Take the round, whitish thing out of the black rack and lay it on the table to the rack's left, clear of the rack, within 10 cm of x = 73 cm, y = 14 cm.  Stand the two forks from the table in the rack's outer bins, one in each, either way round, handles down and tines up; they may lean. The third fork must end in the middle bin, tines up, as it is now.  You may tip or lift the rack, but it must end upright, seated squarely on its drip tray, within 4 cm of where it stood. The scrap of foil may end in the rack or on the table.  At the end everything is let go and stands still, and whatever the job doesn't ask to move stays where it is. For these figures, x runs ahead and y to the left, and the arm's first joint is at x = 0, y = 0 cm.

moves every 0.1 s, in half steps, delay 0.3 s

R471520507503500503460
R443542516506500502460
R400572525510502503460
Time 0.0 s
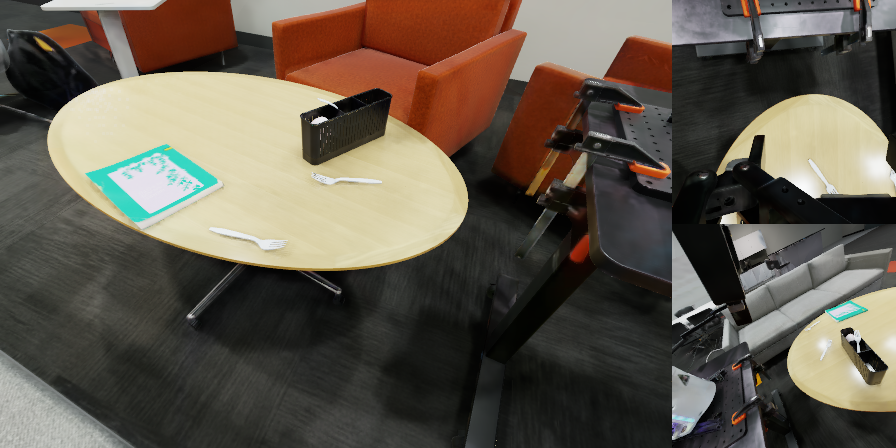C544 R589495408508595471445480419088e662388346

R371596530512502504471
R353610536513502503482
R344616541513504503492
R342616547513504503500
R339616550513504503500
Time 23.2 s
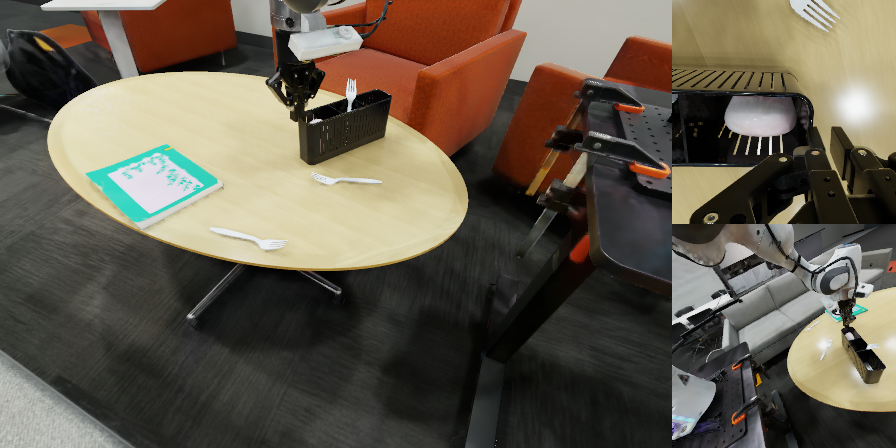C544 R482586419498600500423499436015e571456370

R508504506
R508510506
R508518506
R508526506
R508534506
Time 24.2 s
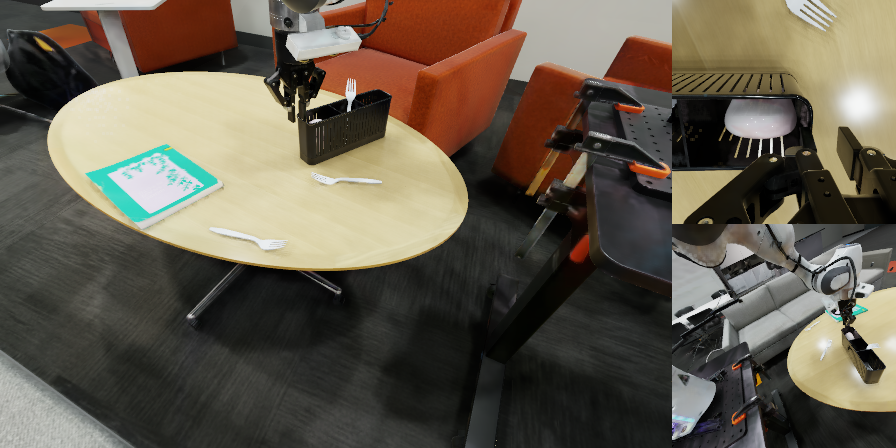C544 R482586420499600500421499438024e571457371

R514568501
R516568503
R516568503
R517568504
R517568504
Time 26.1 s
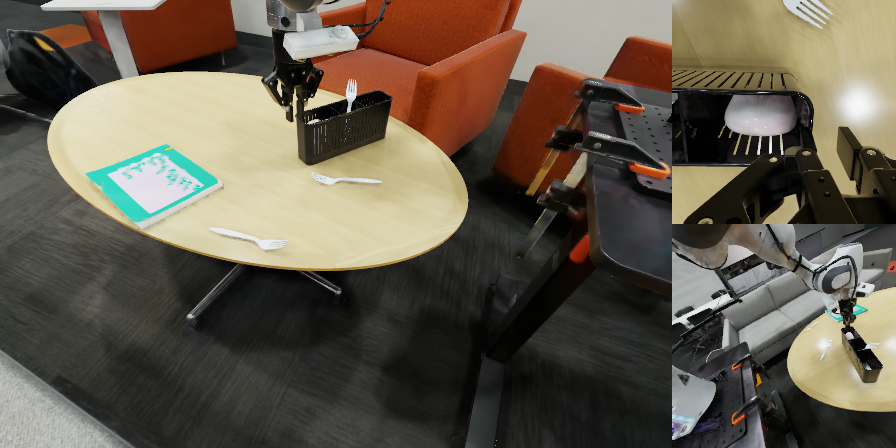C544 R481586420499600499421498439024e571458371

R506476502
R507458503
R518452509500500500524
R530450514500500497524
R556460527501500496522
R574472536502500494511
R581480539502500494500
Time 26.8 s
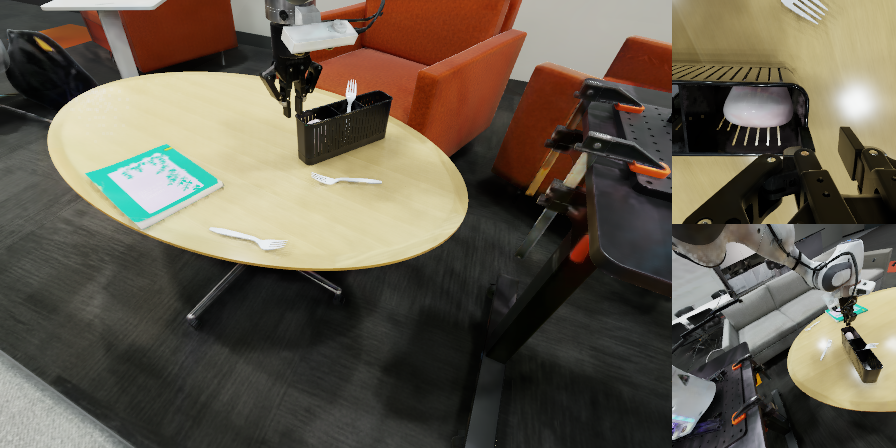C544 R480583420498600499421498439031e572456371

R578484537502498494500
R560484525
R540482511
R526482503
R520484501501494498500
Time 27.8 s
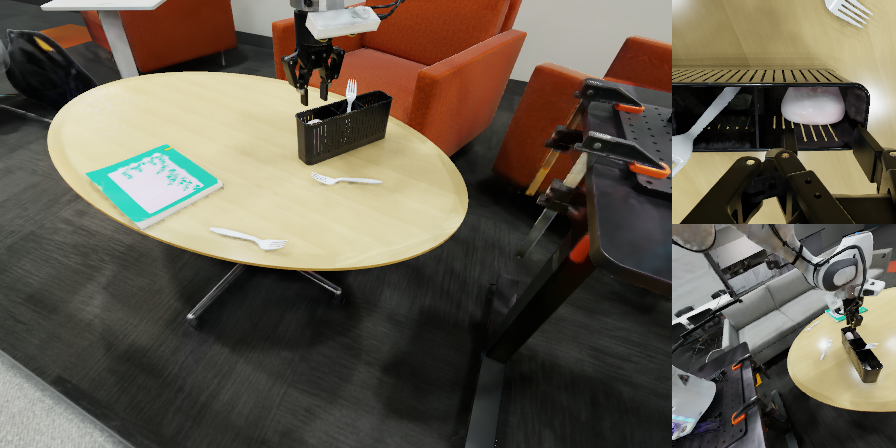C544 R491579427500600500419500441047e574447373

R504498501
hold
hold
R496502502
R496502502
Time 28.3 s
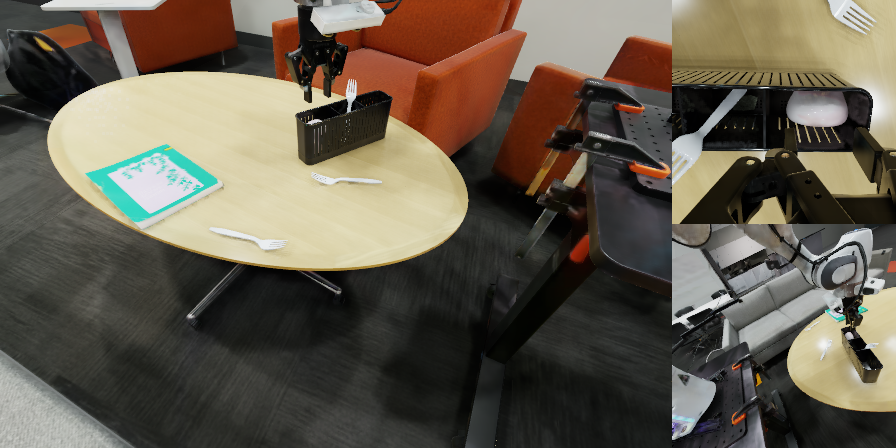C544 R493578427501600500420500439047e575445373

R496502502
R496502502
R496502502
R496502502
R496502502
R495518503
R495532503499502502500
R493548505
R491558505499504502500
R489560504
R489558504
R486552504497506503513
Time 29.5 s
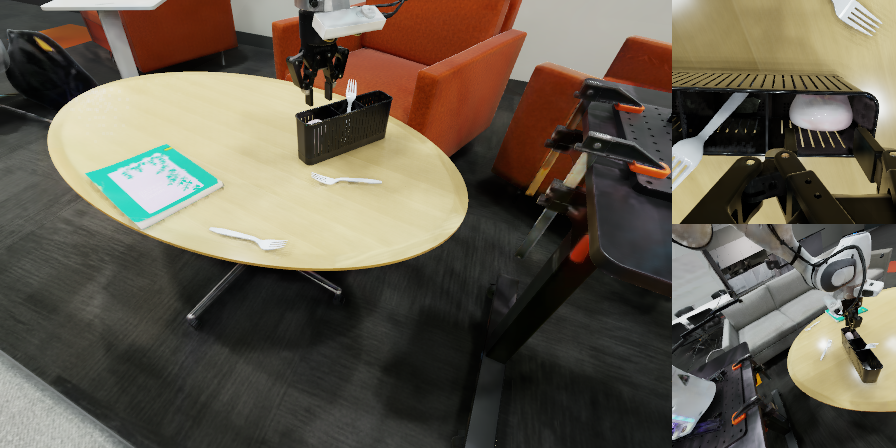C544 R494580427501600501421501439047e574446372

R486548504497506503513
R486544502496506505510
R487540500496506505500
R488536498495506503500
R488534498495506503500
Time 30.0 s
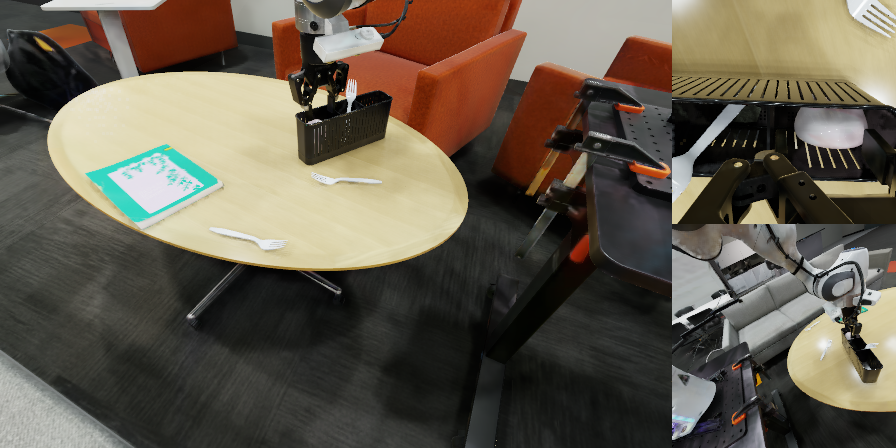C544 R494588428502600502421503439060e573453373

R488528498495508503500
R488520498495508503500
R488516498493508505500
R493514497495506503500
R493514497495506503500
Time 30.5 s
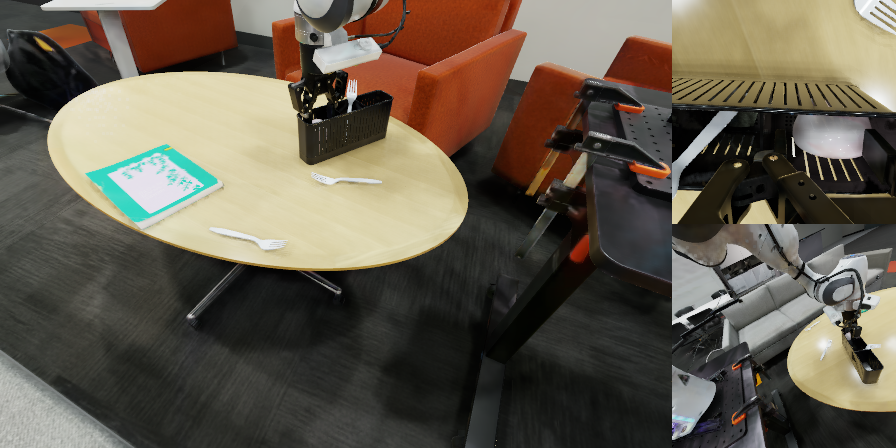C544 R494592428502600502421503438060e572456373

R492514494495506503500
R494514495495506503500
R497512497496504502500
R500512497
R501510496
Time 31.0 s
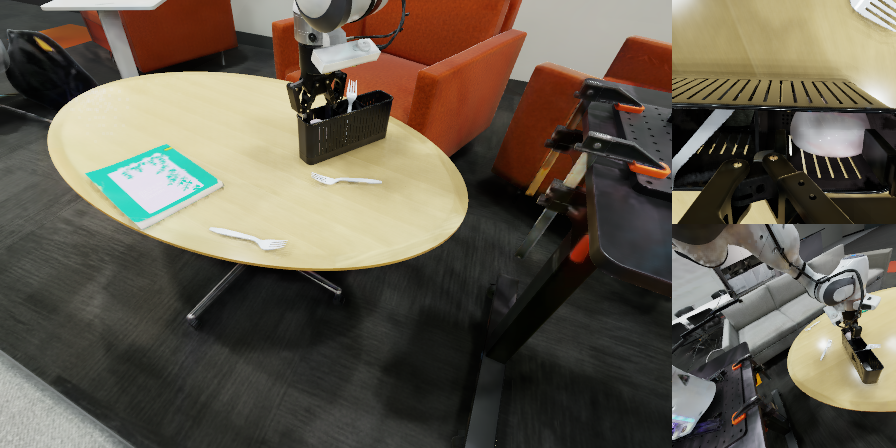C544 R493593428501600501420502440060e572457374

R502510494
R502510494
R505510494
R505510494
R505510494
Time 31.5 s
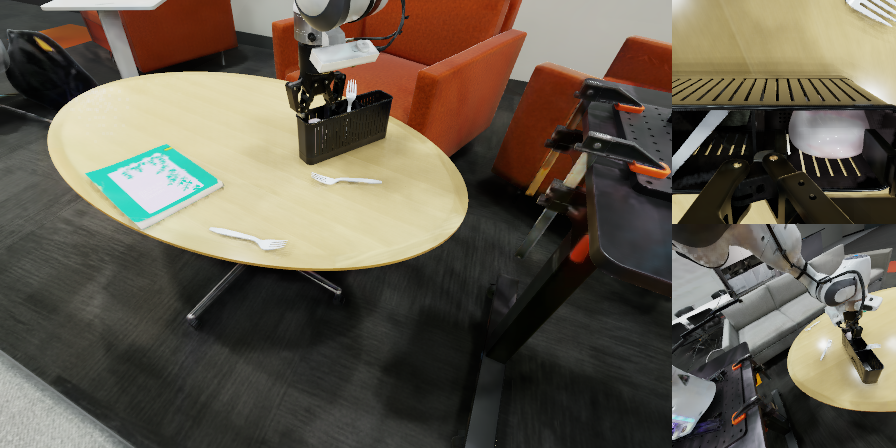C544 R492593428500600500419500441060e573458375

R505510494
R505508494
R505506494
R507504495
R507504495498500499495
R507502495498500499495
R508502496500500497490
R512504497500498497494
R514504498500498497490
R517506501501500496495
R517506501501500496495
R520506501
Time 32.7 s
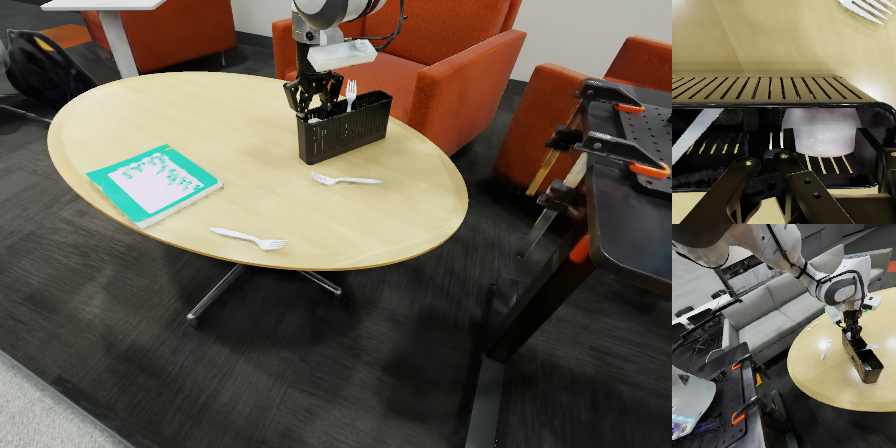C544 R491593428499600500419499441049e573458375

R522506502501498496514
R522506502501498496514
R522506502501498496512
R514502498
R511502496
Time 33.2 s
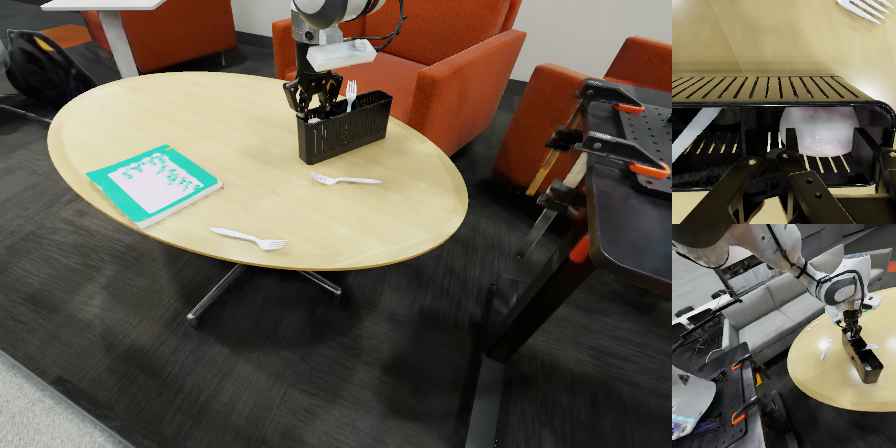C544 R491593428499600499419499441051e573458375

R512502497
R512502497
R512502497
R512502497
R512502497
R512502497
R512502497
R512502497
R512502497
R512502497
R511500496503498497513
R511500496503498497513
R510500498503498497511
R507500498503498497506
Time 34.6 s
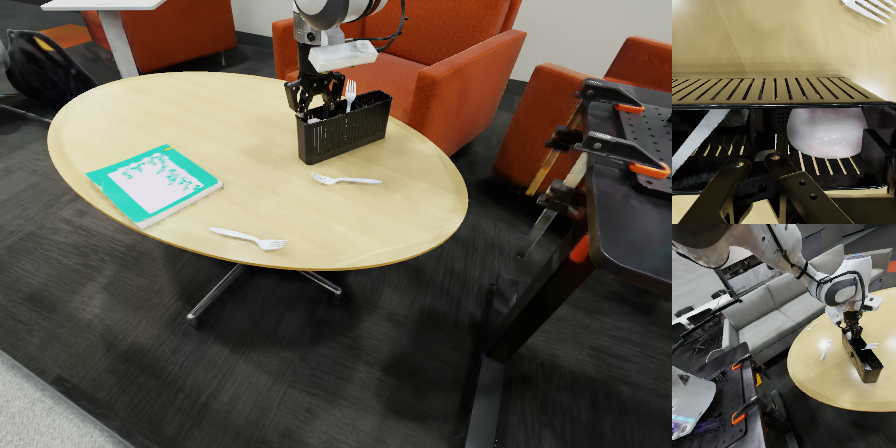C544 R492593428499600499419499442059e573458375

R507502498503498497506
R507506498503498497506
R507508498503498497506
R507510498503498497506
R507510498503498497506
R507510498503498497506
R507510498503498497506
R507510498503498497506
R507510498503498497506
R507510498503498497506
R507510498503498497506
R507510498503498497506
R507510498503498497506
R507510498503498497506
R507510498503498497506
R507510498503498497506
R507510498503498497506
R507506498503498497493
R507502498503498497493
R507496498503498497493
R510492498
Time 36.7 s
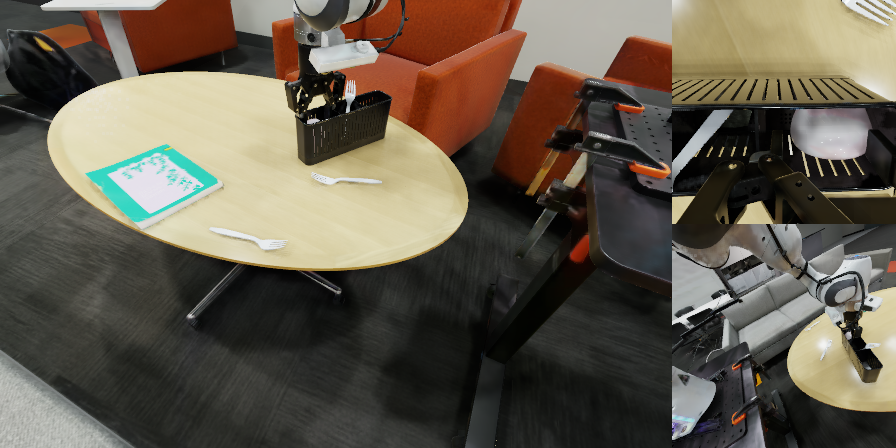C544 R492593428499600499419499442064e573458375

R511492499
R511492499
R500500500500500500500
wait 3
R500498500501500498500
R503494500501498496500
R504496501
R504496501
R506496502503498497492
R507496501503498497492
R509496502503498497490
R513500503
R512500504
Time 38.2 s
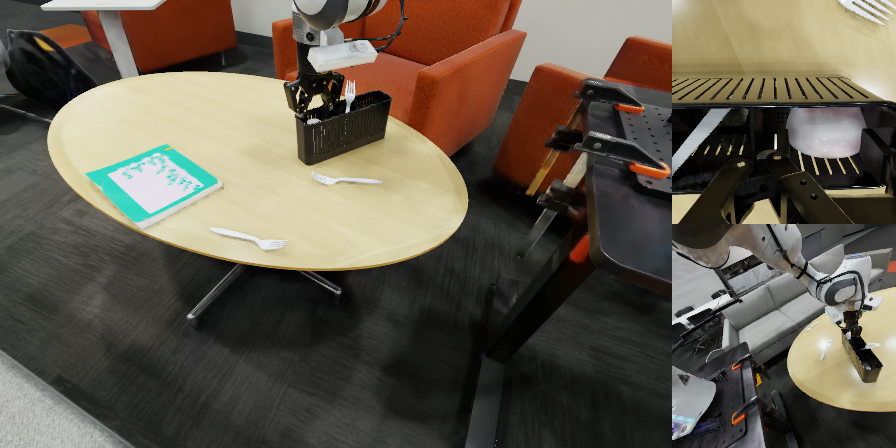C544 R491593428499600499419499441053e573458375

R513500506
R513500506
R513500506
R513500506
R513500506
R513500506
R513500506
R513500506
R513500506
R513500506
R513500506
R513500506
R515500507
R517500508
R518500509
R520498511
R520498511
R520500511
R521500509
R521498509
R519498508
R519498508
R519498508
R519498508
R519498508
R519498508
R519498508
R519498508
R519498508
R521498509
R524498512
R526498513
R527498514
R526498513
R524498512
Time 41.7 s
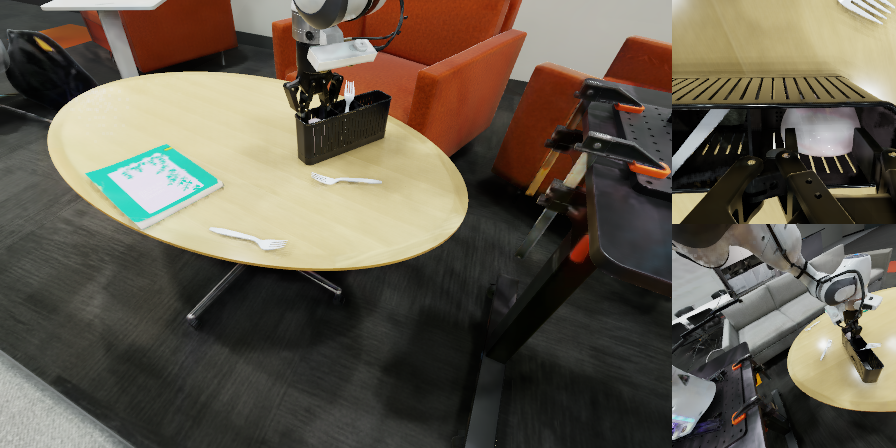C544 R491593428499600500419499441046e573458375

R521498509
R521498509
R521498509
R521498509
R519498508
R519498508
R519498508
R519498508
R519498508
R519498508
R519498508
R521498509
R524498512
R524498512
R522498510
R521498509
R521498509
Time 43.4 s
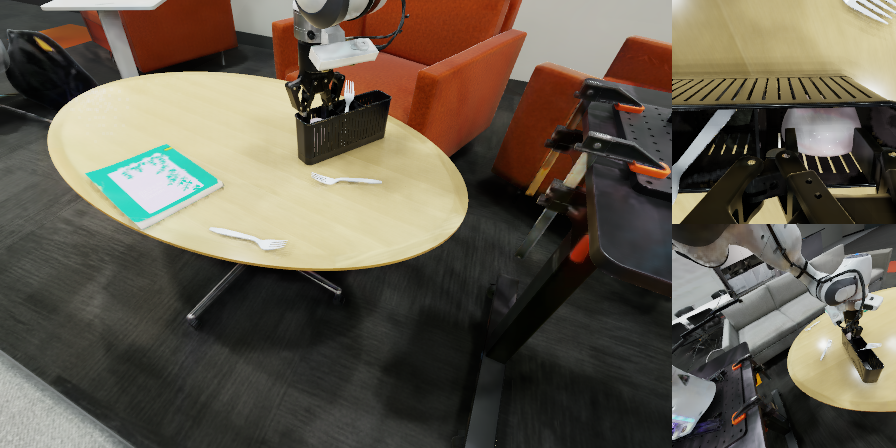C544 R492592429499600500419499442046e573457375

R518498509
R518498509
R515494507501498498506
R512490504501498498506
R509484502501498498505
R503478500
R503474500
R503472500
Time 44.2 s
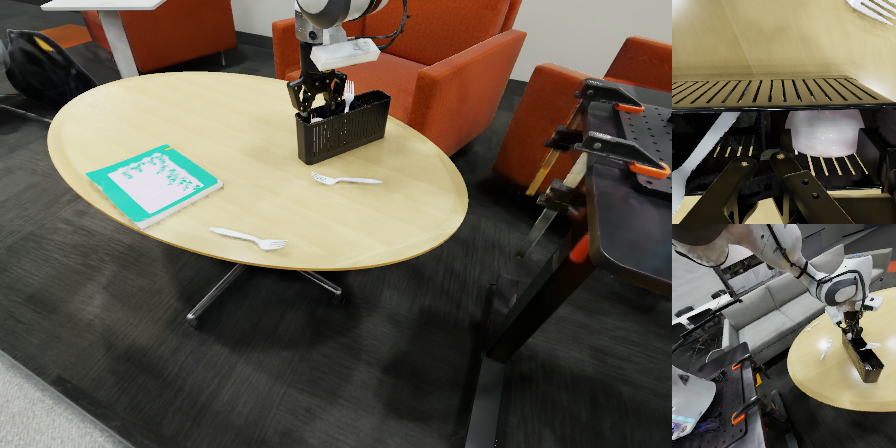C544 R493593429500600500419500442052e573457375

R503472500
R503472500
R503472500
R502472501
R500474500
R498476499
R498484499
R501492498
hold
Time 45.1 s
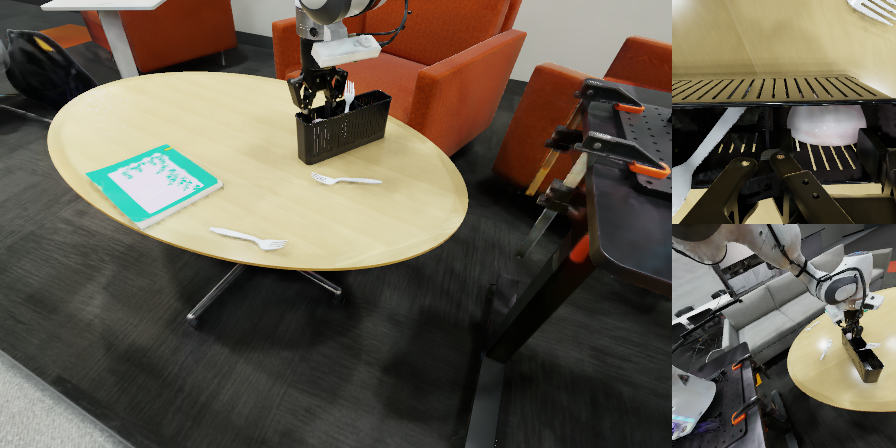C544 R493591429500600500419500442052e573455375

R502504501
R499506502
R497504500
R496504502
R496504502
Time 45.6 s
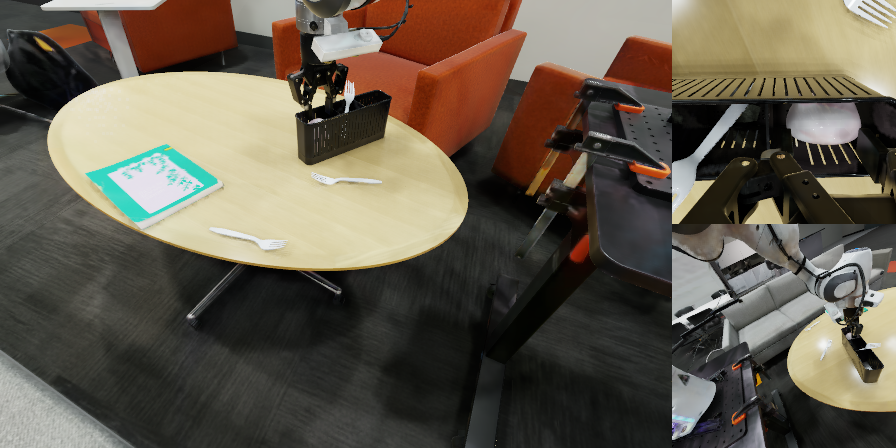C544 R494589429500600500419500441052e573453375

R496504502
R496504502
R496504502
R493504499
R493504497500502500500
R489506494
R488510496
R487516497
R488522498
R492526501500504500508
R492530501500504500508
R490532502500504500506
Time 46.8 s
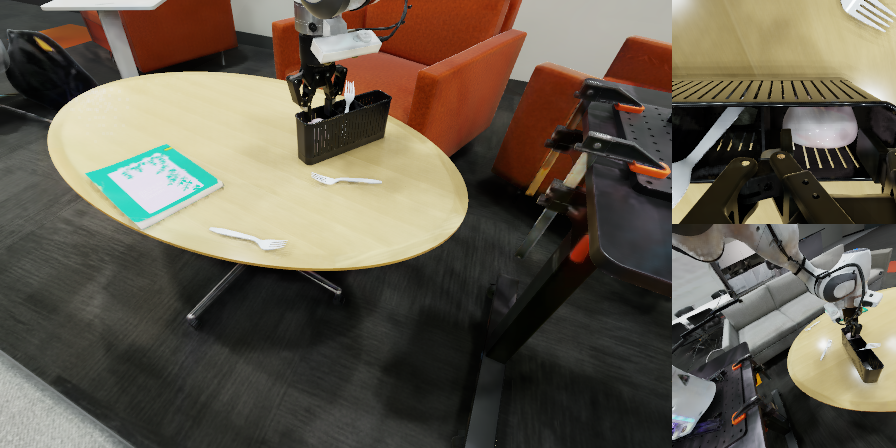C544 R493589428501600500420501441052e573454374

R490532502
R490530502
R492528504
R492526504500506503500
R492524504500506503500
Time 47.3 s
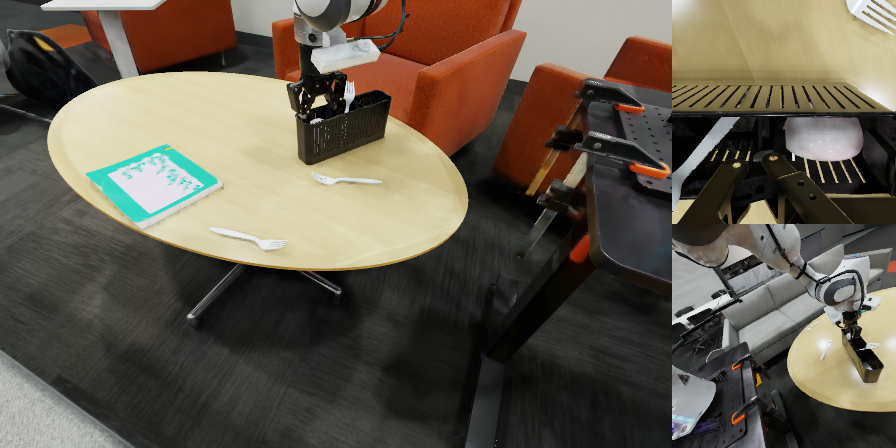C544 R494594427502600500420501440060e573458374

R495522503500506503500
R496522505500506503500
R497522503500506503500
R497520503500506503500
R497520503500506503500
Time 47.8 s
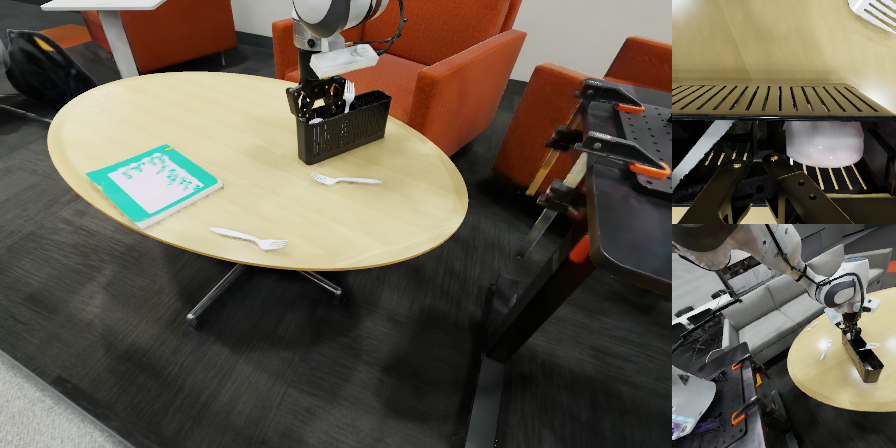C544 R493595427501600500420501440060e572460375

R497520503500506503500
R497520503500506503500
R500520503
R500518503
R500518503
R503518503
R503518503
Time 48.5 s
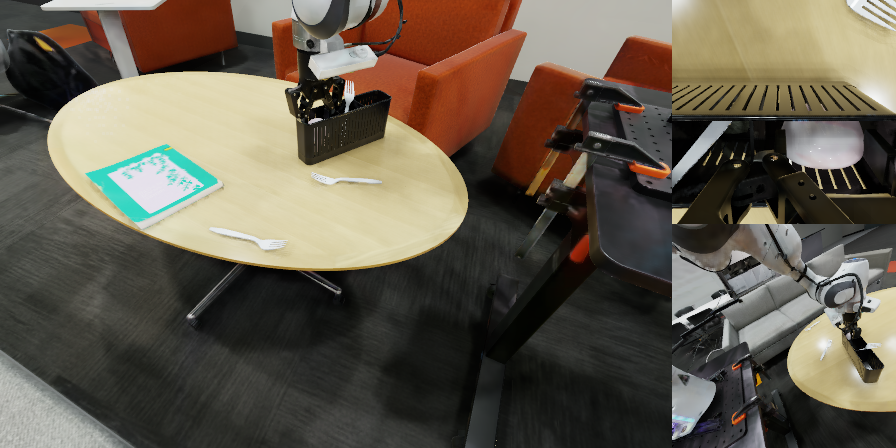C544 R492596428501600501420501440060e572460375

R503518503
R503518503
R503518503
R503518503
R503518503
R503518503
R503506503
R503494503
R501490498
R500488497
R500488497
R500488497
R500488497
R501488496
R501492496
R501494496
R501500496
R501504496
R501508496
R501512496
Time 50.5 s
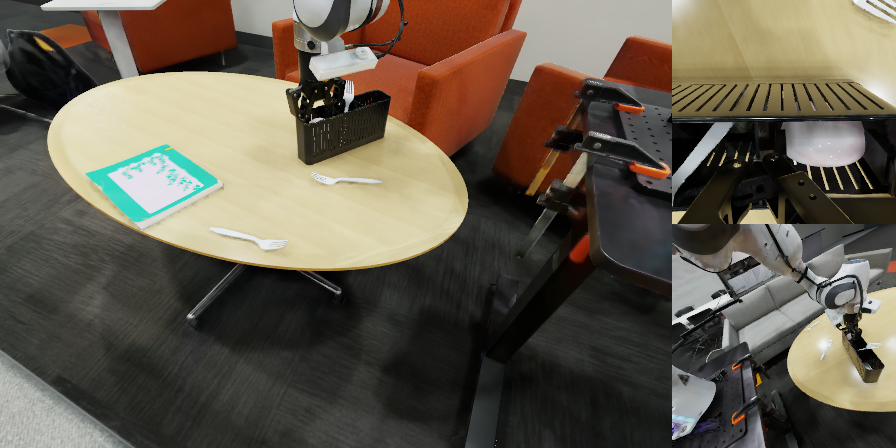C544 R493596429500600501419501442060e572461375

R501512496
R501512496
R501512496
R503512497
R503512497
R503512497
R504512495
R504512495
R504512495
R504512495
R504512495
R504512495
R504512495
R504512495
R504512495
R504512495498498499490
R504512495498498499490
R504512495498498499490
R504512495
R504508495
R503504497
R503500497
R501494498
R501490498
R501486498
R501486498
R501486498
R501486498
R501486498
R501486498
R501486498
R501486498
R501488498
R498488499
R498490499
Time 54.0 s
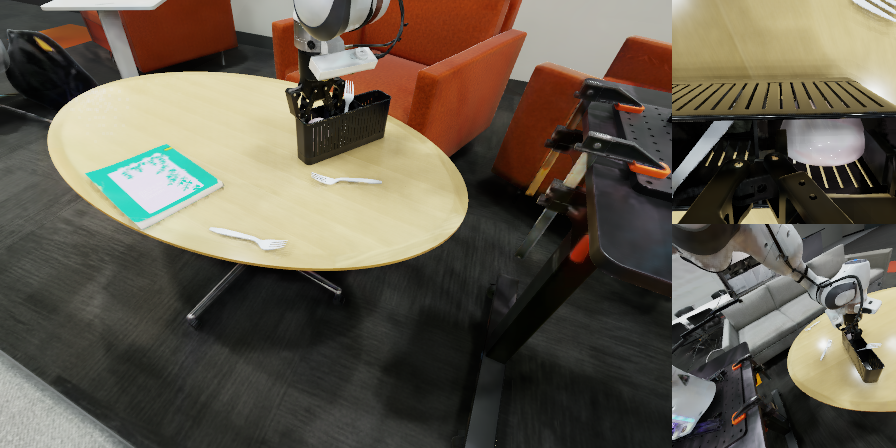C544 R492596429500600501419500442059e573461375

R498492499
R500496500
R501498498
hold
hold
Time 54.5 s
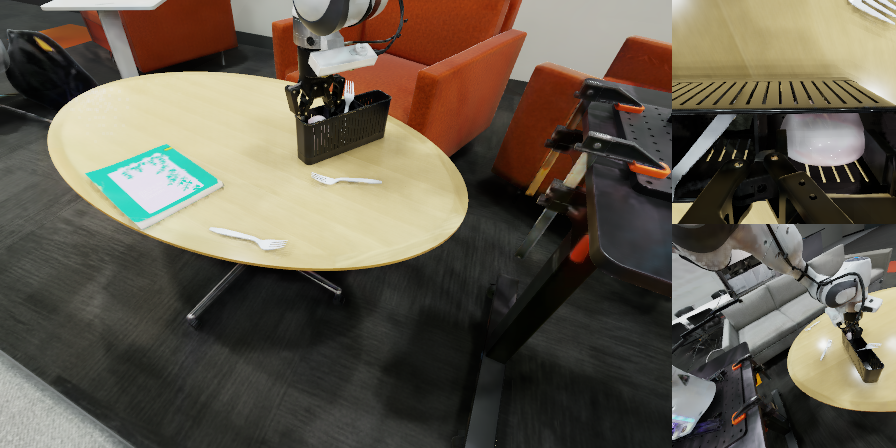C544 R492595429500600500419500441059e573460375

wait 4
R503490500
R506480499
R506466499
R506454499
R506444499
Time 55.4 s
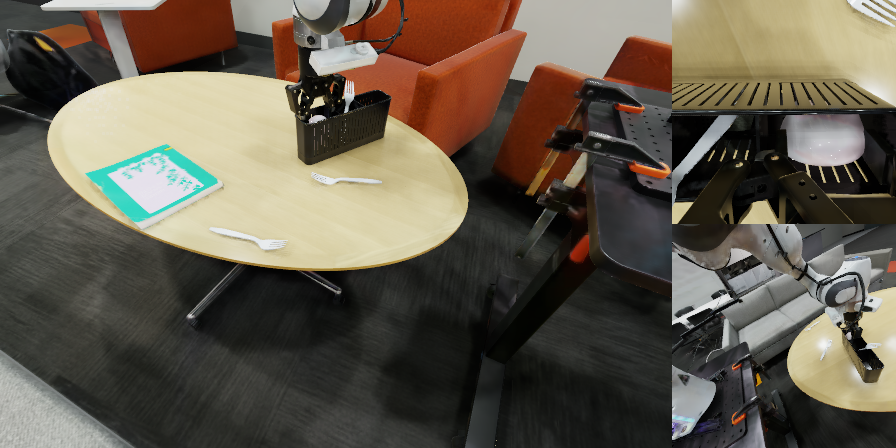C544 R493594428501600500419500441059e573459375

R507438498
R508432496
R511426496
R510422498
R511418499
